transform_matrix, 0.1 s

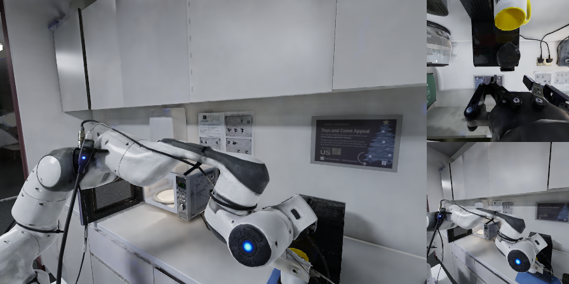R 513 -628 271, 97 2 -26, -2 100 2, 74. Camera -96 -779 574, 80 59 -13, 59 -80 -2
matrix: -0.257 -0.019 0.966 0.513 0.011 1.000 0.023 -0.628 -0.966 0.017 -0.256 0.271; gripper: 0.074

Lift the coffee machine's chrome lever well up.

matrix: -0.159 -0.022 0.987 0.544 -0.002 1.000 0.022 -0.628 -0.987 0.002 -0.159 0.263
